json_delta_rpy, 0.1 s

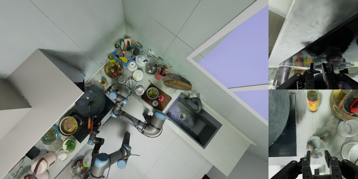R 655 -275 248, 21 0 -98, 0 -100 0, 40. L 609 178 42, 51 -62 -60, 77 64 0, 23. Camera 418 -394 1453, 7 -7 -100, -74 -67 0

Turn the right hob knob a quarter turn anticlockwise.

{"right": {"grip": 0.46}, "left": {"position": {"x": -1.7, "y": 2.8, "z": 2.7}, "grip": 0.27}}
